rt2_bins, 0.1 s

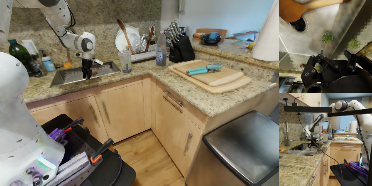R 451 424 123, -35 9 -93, -26 -97 0, 88. Camera 49 -433 513, 66 52 -55, 59 -81 -6

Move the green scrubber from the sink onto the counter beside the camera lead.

0 129 129 118 128 128 128 3
